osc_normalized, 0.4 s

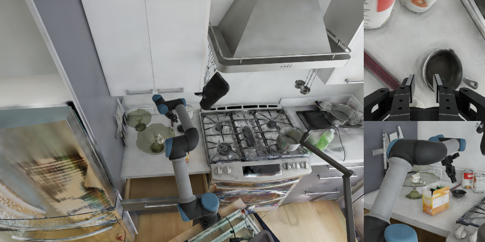R 745 -132 83, -28 -40 -87, -84 -35 42, 26. Camera -434 442 1503, 59 -32 -74, -48 -88 0

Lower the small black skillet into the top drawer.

[-0.042, -0.047, -0.104, 0.001, 0.002, -0.038, 0.38]
